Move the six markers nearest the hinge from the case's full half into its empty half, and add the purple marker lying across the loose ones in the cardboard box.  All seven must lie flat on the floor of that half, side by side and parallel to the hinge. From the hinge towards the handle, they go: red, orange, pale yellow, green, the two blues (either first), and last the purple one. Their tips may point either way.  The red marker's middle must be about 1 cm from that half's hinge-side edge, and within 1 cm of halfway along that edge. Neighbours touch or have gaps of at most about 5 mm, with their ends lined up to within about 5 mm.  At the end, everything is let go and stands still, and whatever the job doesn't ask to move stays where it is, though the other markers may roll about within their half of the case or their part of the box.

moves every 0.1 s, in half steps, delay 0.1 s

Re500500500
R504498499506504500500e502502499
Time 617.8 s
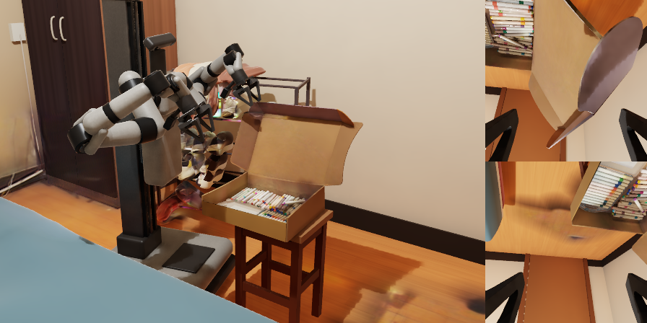C520 R473621636554584489530493595089e379618623 L514620748553582478537500593089e451618818

R509500497511508500500e503502497
R517498494516512498500e505504496
R520496490520516497500e505506496
R525498486525518497500e507508495
R529498485526522497500e509508495
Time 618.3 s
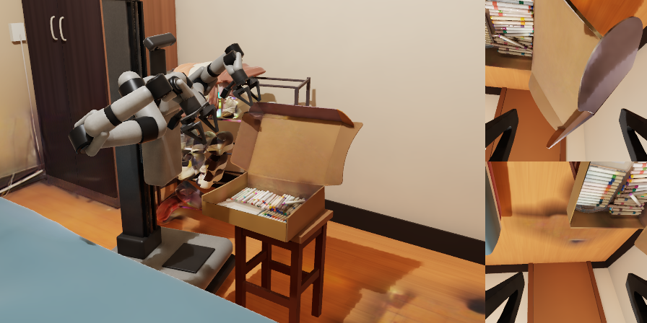C520 R476622635552585496539480590089e380619622 L514620748553582478537500593089e451618818

R535496485531524497500e511510494
R539496483535526496500e514512493
R544496481537528497500e516512492
R546494481539530496500e518512491
R551494481541530495500e520512490
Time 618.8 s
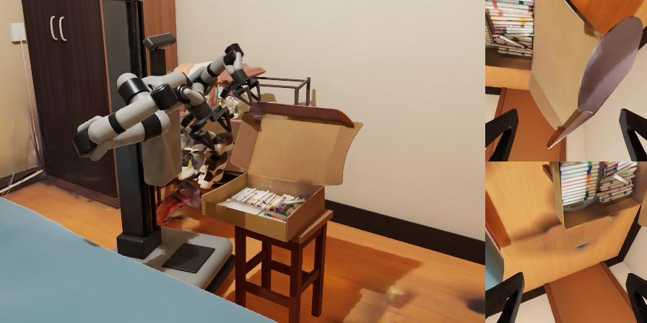C520 R486624631553584511558454567089e384621620 L514620748553582478537500593089e451618818

R554494480544530497500e522514490
R557496481544532498500e526514490
R560496482544532498500e528514490
R563498487544532498500e531514491
R565504491546532502500e534514489
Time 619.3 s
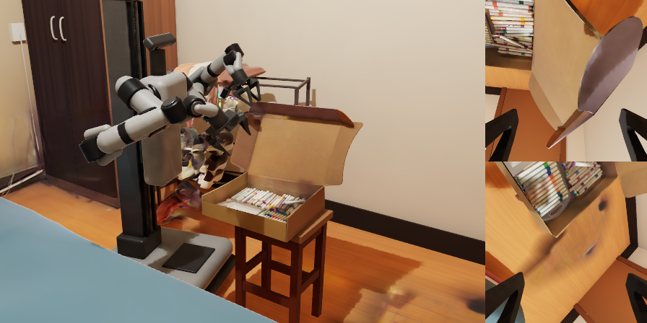C520 R500626627557577529573437525089e390624618 L514620748553582478537500593089e451618818

R565506497542530504500e537512490
R563508504541530506500e540510492
R562510513539528507500e541506491
R562514522536526510500e544504492
R558518530533524513500e547502493
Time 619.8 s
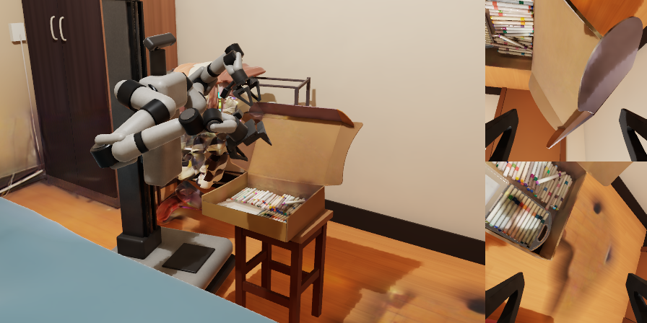C520 R516633629559570541580443481089e400627616 L514620748553582478537500593089e451618818

R553520538529522515500e547500495
R546520545525520516500e547498495
R539524554522518519500e548496497
R531526559517516522500e549492499
R524526564512514521500e549490499
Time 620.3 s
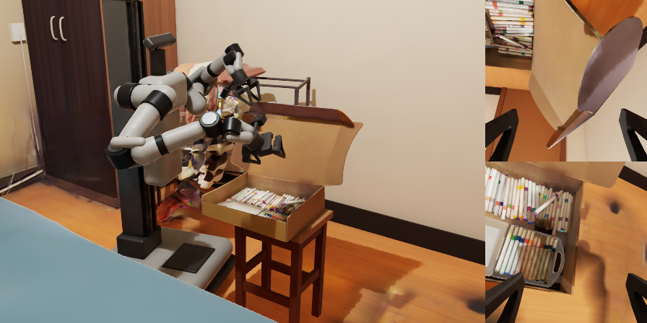C520 R525644641552571548584468456089e411626615 L514620748553582478537500593089e451618818

R516526565508512521500e547488500
R507526564504510522500e546486502
R499526560499508522500e544484503
R493524556497508520500e540484504
R487522552494508519500e536482504
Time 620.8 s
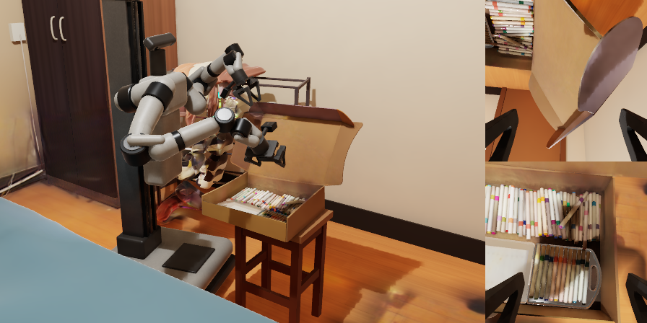C520 R524654657539580546585489448089e421624615 L514620748553582478537500593089e451618818

R483520547492506518500e534482505
R480518539491504516500e529484504
R480514531490502514500e526484505
R480512527490502512500e523486504
R482508521491502510500e518488504
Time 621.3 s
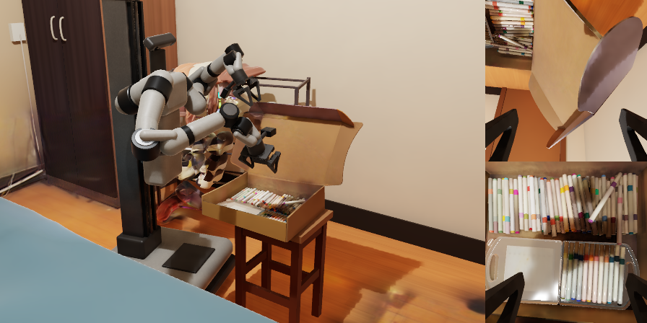C520 R518661667526588540584500445089e427620616 L514620748553582478537500593089e451618818

R487504516491502505500e514490503
R491502510493502503500e510492503
R496500506e507494502
R501496502e504496500
R503496501
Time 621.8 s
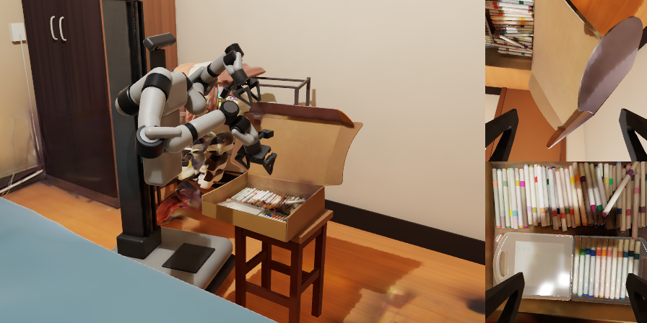C520 R515663669524591535583500444089e430619617 L514620748553582478537500593089e451618818

hold
hold
hold
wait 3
R511508483495500504460
R521518464490502508460
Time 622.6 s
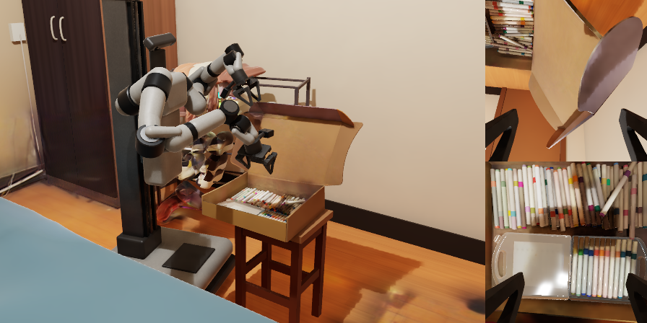C520 R515663669523591534583500444075e431618617 L514620748553582478537500593089e451618818

R527536452485504512460
R528546455483502511460
R518530479489498506472
R515534484489500506487
R515550482486500509500
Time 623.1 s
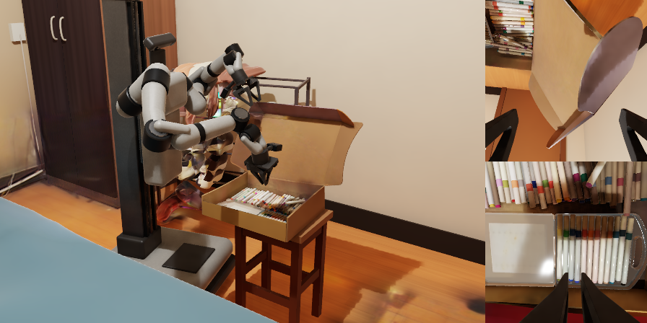C520 R520672659516596522581500442010e437615619 L514620748553582478537500593089e451618818

R512556485487500511500
R509556490486500509500
R514558491484500508500
R507548495488502509500
R504544499490502508500
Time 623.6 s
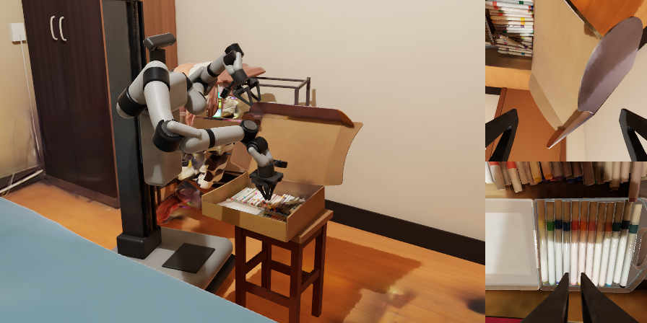C520 R521688657506599510581501441010e444616624 L514620748553582478537500593089e451618818

R504542494489502506500
R500540496490502508500
R502532499495502504500
R502526499
R501524497e504504505
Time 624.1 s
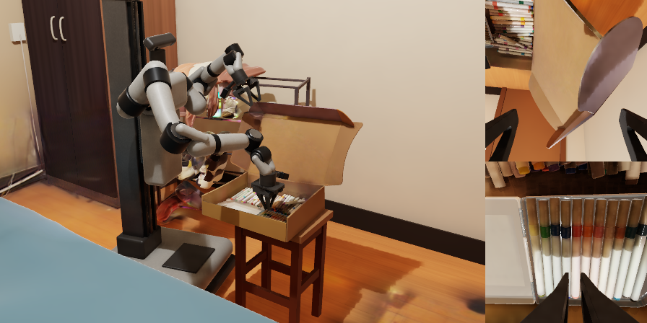C520 R522696657502600504580501440010e448619628 L514620748553582478537500593089e451618818

R500524494e506502504
R499516498499498503500
R503510503
R501512504
R503512501
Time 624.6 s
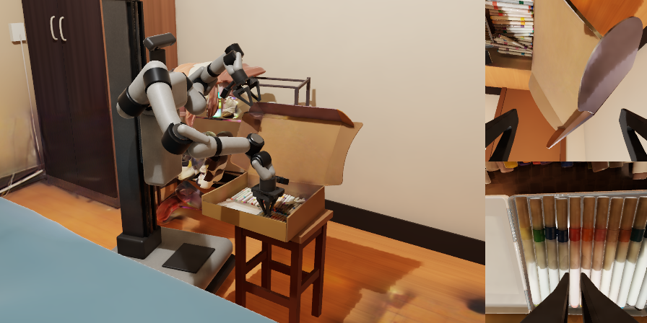C520 R522699656502600503580500440010e449620629 L514620748553582478537500593089e451618818

R502514499
R500514500
R502508499
R503504497
R503504497
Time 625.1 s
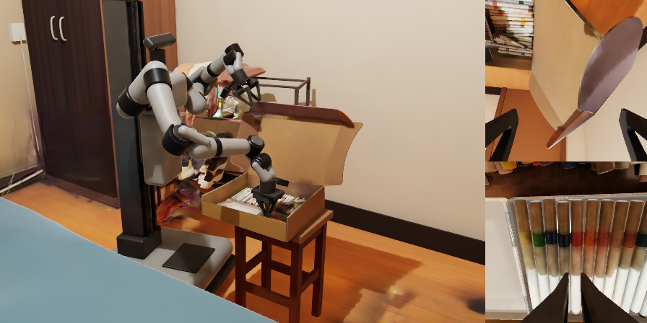C520 R522701656501600503580501440010e449621629 L514620748553582478537500593089e451618818

R503504497
R503504497
R502502499
hold
hold
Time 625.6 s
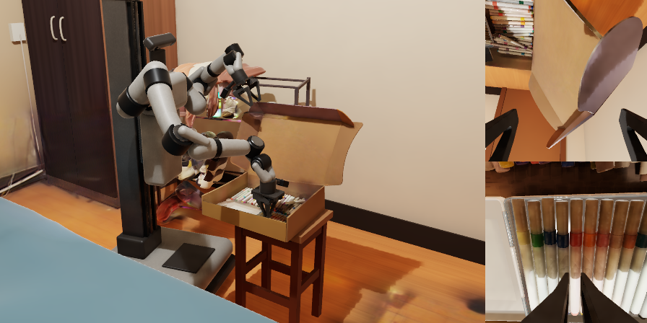C520 R522702656501600503580501440010e449621629 L514620748553582478537500593089e451618818

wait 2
R501506502
R503512503
R504514505
R501510504
R501506502
R501504497
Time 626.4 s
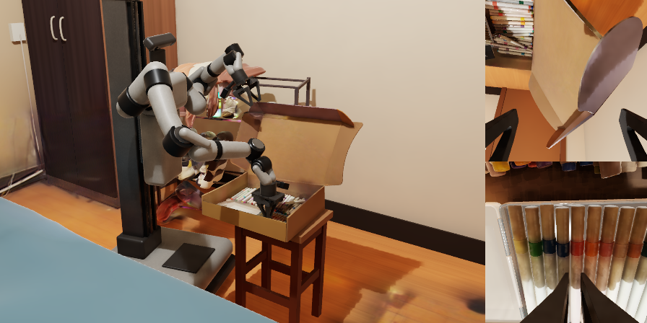C520 R522704656501600503580501440010e450622630 L514620748553582478537500593089e451618818

R499504498
R497504499
R497502499500500500517
R497502499500500500517
R496502501500500500510
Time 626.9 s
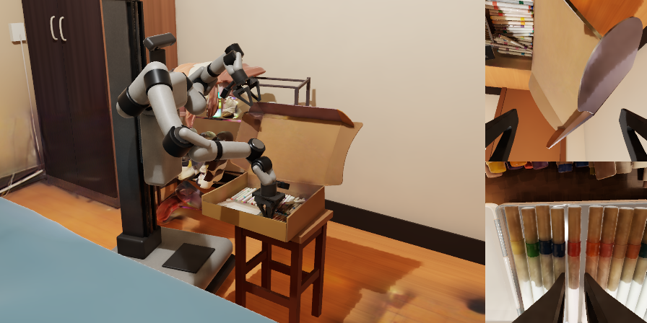C520 R523704656502600503580500440025e450623630 L514620748553582478537500593089e451618818

R496502501
R496502501
R497504499
R495496498
R495486498
R496486495
R499484498
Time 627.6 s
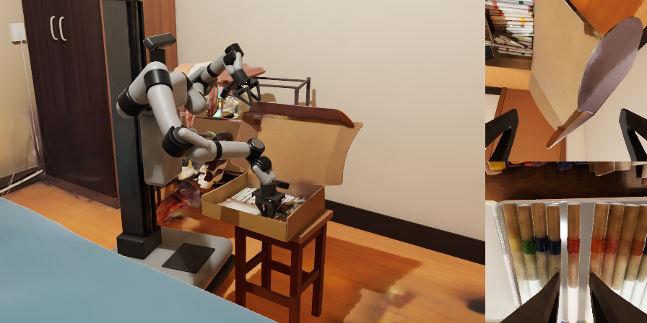C520 R522704655503600502580499440026e449622630 L514620748553582478537500593089e451618818

R503486501500500500489
R501490502501500502489
R498494501501500502493
R498494501
R499494503
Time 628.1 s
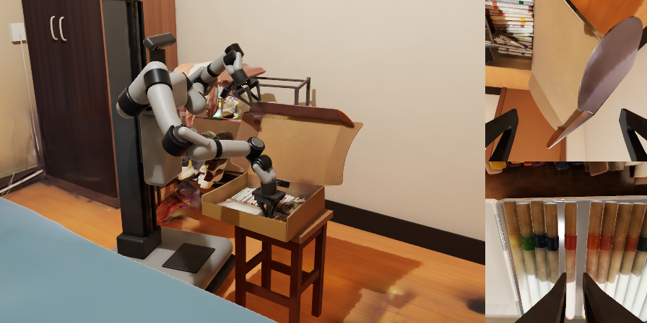C520 R523702655503600502581499441014e449622629 L514620748553582478537500593089e451618818

R498494501
R498496501
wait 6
R499504503
R498510507
R500508506
R501510502
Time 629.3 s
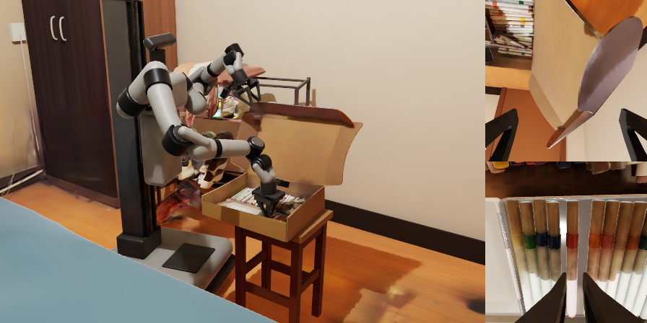C520 R522702656502600503581500441014e449621629 L514620748553582478537500593089e451618818

R503512501
R503514501
R504514499
R503512497
R506510498
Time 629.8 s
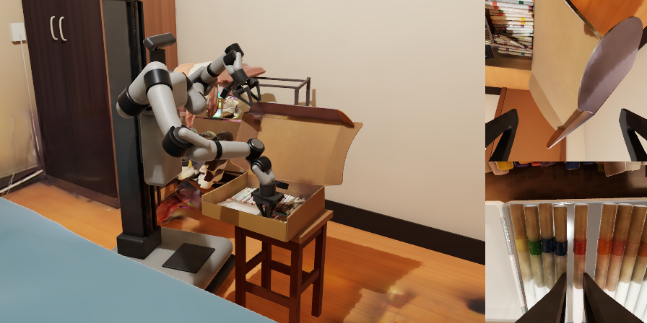C520 R522704657501600503580501440014e449622630 L514620748553582478537500593089e451618818

R506510498
R504510499
R504508499
R502508499
R502508499
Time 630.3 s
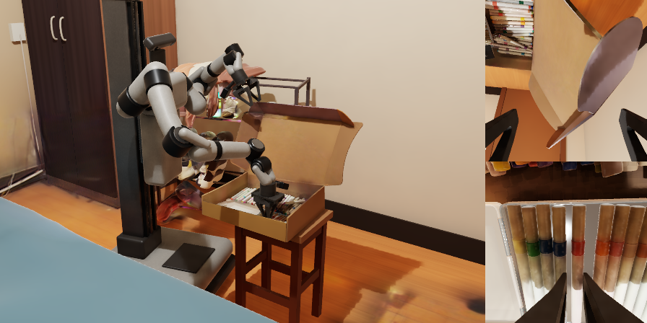C520 R522704656502600503580500440014e449623630 L514620748553582478537500593089e451618818

R500508500
R498506501
R496504501
R496504501
R502496499
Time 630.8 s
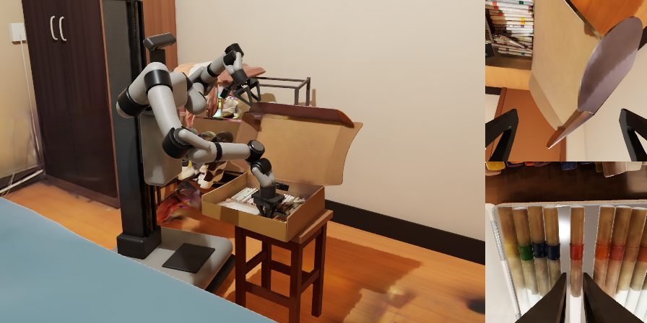C520 R522706656502600503580500440014e449624630 L514620748553582478537500593089e451618818

R504496499
R504496499
R502496499
R502498499500500500492
R502498499500500500492
R504498499
hold
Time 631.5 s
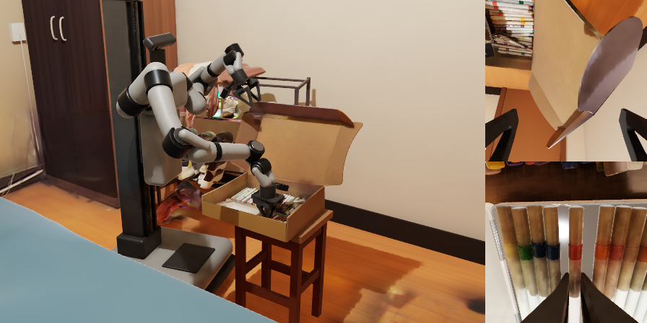C520 R522706656502600503580500441010e449623630 L514620748553582478537500593089e451618818

hold
R497496497
R492494490
R493488488
R495482491
R493470505
R489462511
R471466519
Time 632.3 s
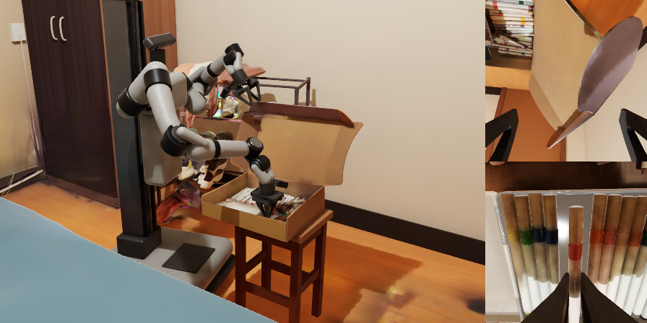C520 R521700656503600503581499441010e448621628 L514620748553582478537500593089e451618818

R457476529
R449488534
R454496530
R458500524
R473502512
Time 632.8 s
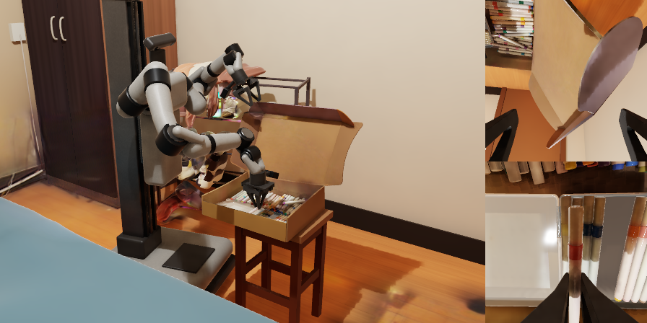C520 R512696663503600503581500441010e445621626 L514620748553582478537500593089e451618818

R478508510
R480512510
R477514513
R482510509
R490510502e499498498
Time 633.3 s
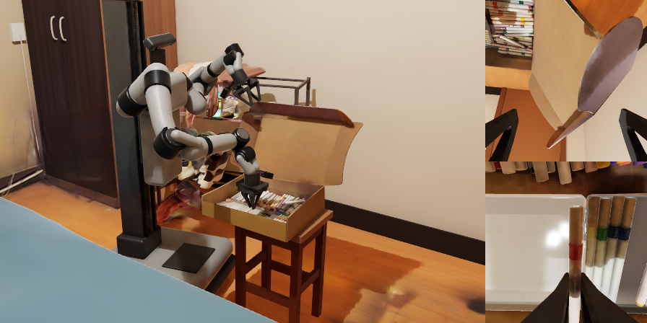C520 R508698666502600503581500441010e443623626 L514620748553582478537500593089e451618818

R495510498e502496499
R497512497
R501512497
R499514498
R498510501
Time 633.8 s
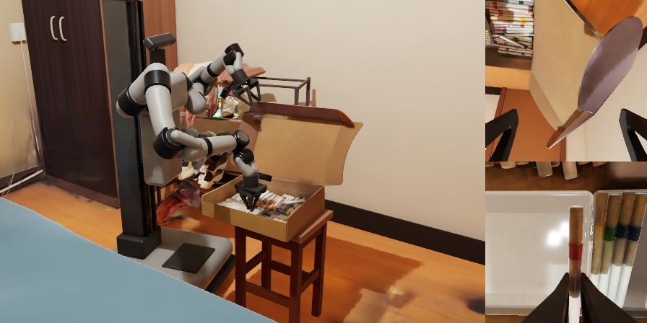C520 R507701666502600503580500441010e443623626 L514620748553582478537500593089e451618818

R500506500
hold
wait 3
R499508503
R498512505
R498512505500498500500
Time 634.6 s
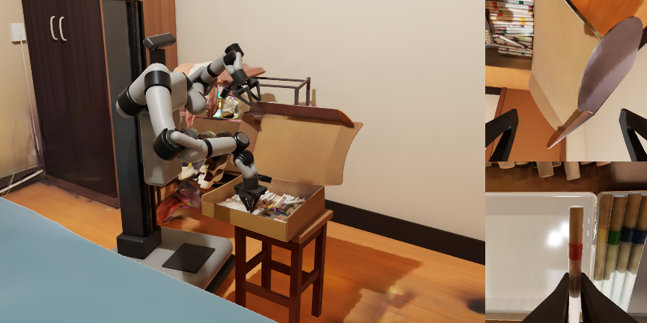C520 R507702666501600503580501440010e443624626 L514620748553582478537500593089e451618818

R499510503
R501512497
R501510497
R501508497
R502506499
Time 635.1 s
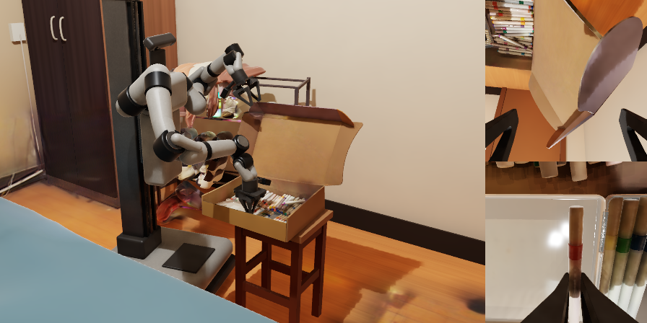C520 R507705667501600504581501441010e443625627 L514620748553582478537500593089e451618818

R501506497
hold
hold
hold
hold
hold
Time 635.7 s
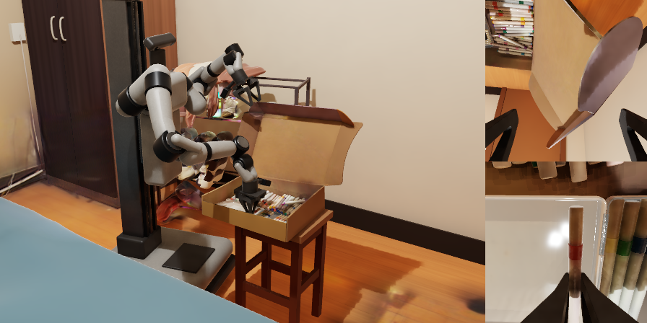C520 R507705666502600503581501441010e443626627 L514620748553582478537500593089e451618818

hold
hold
R500500500500500500505
R500500500500500500505
hold
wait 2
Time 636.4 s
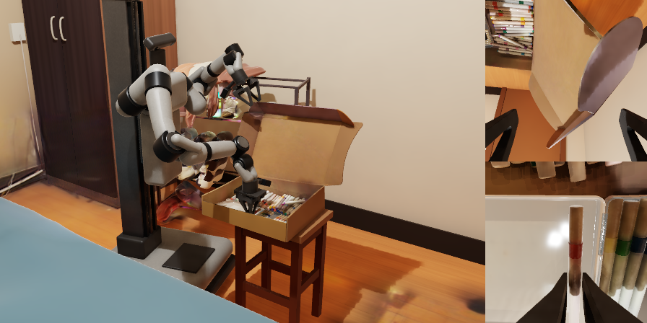C520 R507705666502600503581501441013e443625627 L514620748553582478537500593089e451618818

hold
R500492500
R497486499
R503474497
R509466495
R525468486
R534474483
R548482474501504502516
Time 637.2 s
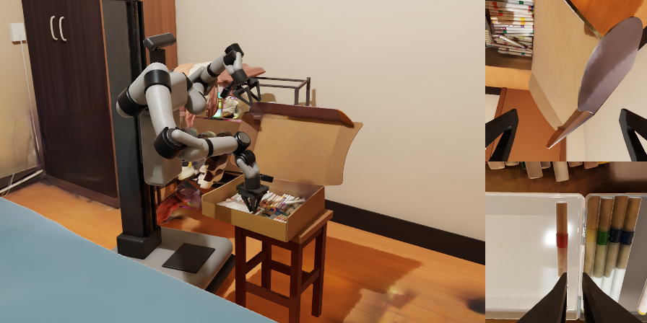C520 R511701663502600502581499442013e445622627 L514620748553582478537500593089e451618818

R559482476502504499516
R560486478502502499509
R554492480e531476514
R534492489
R520502497
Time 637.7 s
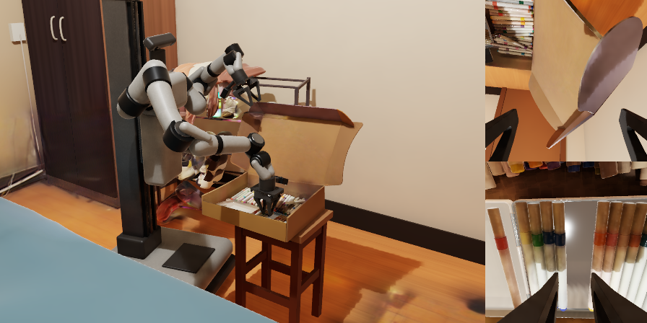C520 R523699655502600501580499440028e451618629 L514620748553582478537500593089e451618818

R512518504
R508524504
R501522504
R503514503
R503510503
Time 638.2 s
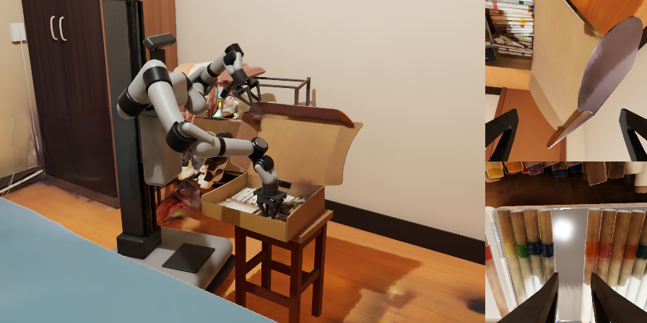C520 R524704656501600503580501440028e452619631 L514620748553582478537500593089e451618818

R503506501
R500508500
R499506498
R497506499
R497504499502502499483
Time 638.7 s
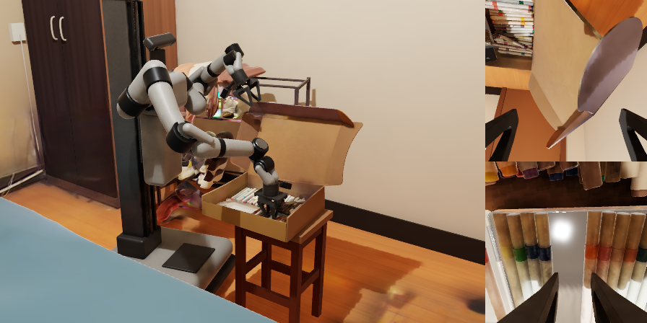C520 R525704656502600503580500440028e452620631 L514620748553582478537500593089e451618818

R498504501502502499483
R495504504503500501490
R493506505
R493504505
R493504505
